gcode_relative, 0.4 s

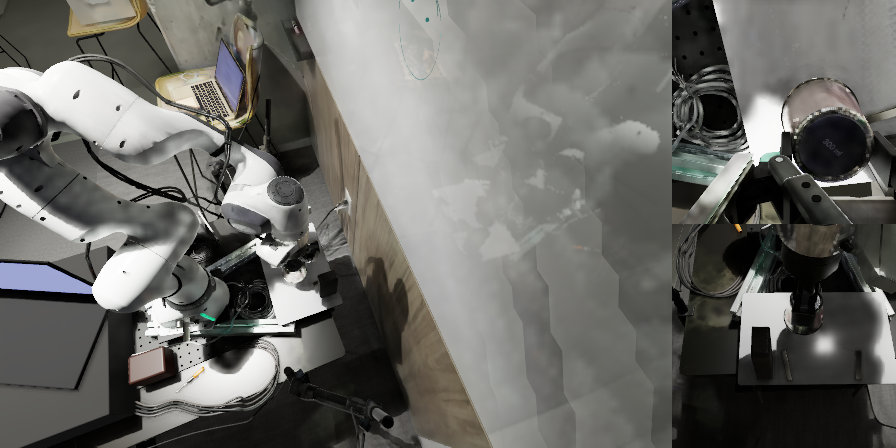R 284 -31 168, -7 -1 -100, 99 -15 -7, 58. Camera 277 -404 1019, 17 47 -87, 94 -33 0

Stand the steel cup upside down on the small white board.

G91 G1 X7.3 Y14.4 Z-18.9 A0.2 B-0.7 C-0.4 S18.7
